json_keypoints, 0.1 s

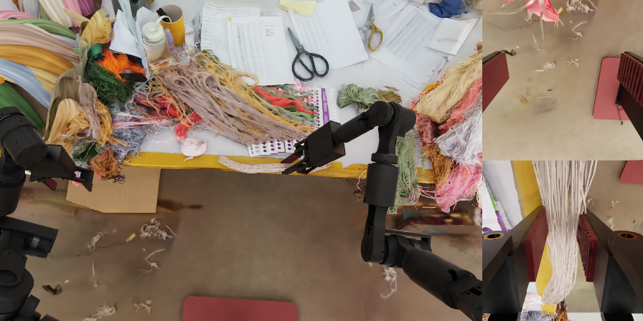R 503 -105 21, -4 50 -87, -100 -8 0, 23. L 369 483 103, -2 2 -100, 4 -100 -2, 86. Camera 28 28 1133, 40 1 -92, 6 -100 2
{"right": {"points": [508.5, -165.0, 125.1, 524.6, -103.6, 21.0, 481.7, -107.2, 21.1]}, "left": {"points": [370.8, 481.0, 222.6, 370.9, 430.6, 101.6, 366.4, 536.1, 103.7]}}

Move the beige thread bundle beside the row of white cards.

{"right": {"points": [509.3, -157.7, 150.6, 523.0, -96.4, 46.6, 484.9, -99.6, 46.7]}, "left": {"points": [370.7, 481.1, 222.4, 370.8, 430.7, 101.4, 366.4, 536.2, 103.5]}}
